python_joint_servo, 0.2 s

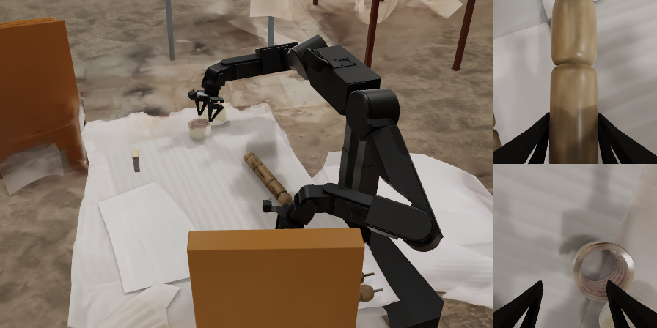R joints 22 63 -19 -94 -62 25 67, 302 -506 107, 31 10 -95, 35 -94 1, 67. L joints 6 -60 -41 130 48 32 -58, 302 252 98, 45 -18 -87, -36 -93 0, 48. Camera 823 1425 1239, -28 -78 -56, -94 34 0
right.servo_j([0.391, 1.099, -0.330, -1.644, -1.086, 0.440, 1.171])
right.gripper.move(0.067)
left.servo_j([0.107, -1.042, -0.709, 2.274, 0.836, 0.565, -1.014])
left.gripper.move(0.048)

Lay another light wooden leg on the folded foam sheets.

right.gripper.move(0.068)
left.servo_j([0.044, -1.105, -0.656, 2.309, 0.890, 0.597, -0.941])
left.gripper.move(0.005)
